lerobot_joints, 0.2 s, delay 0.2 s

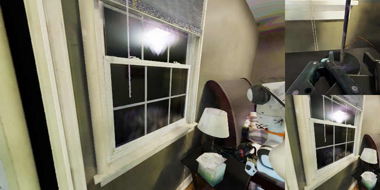R joints -69 44 -12 -134 121 96 7, 270 -466 102, 92 -33 -22, -34 -94 -1, 64. Camera 217 514 706, 70 -69 -20, -70 -71 0
{"j1.pos": -68.9, "j2.pos": 43.9, "j3.pos": -12.4, "j4.pos": -134.4, "j5.pos": 120.9, "j6.pos": 96.2, "j7.pos": 6.9, "grip.pos": 73}

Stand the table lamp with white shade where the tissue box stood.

{"j1.pos": -71.2, "j2.pos": 41.8, "j3.pos": -15.5, "j4.pos": -138.1, "j5.pos": 115.6, "j6.pos": 93.1, "j7.pos": 5.6, "grip.pos": 80}
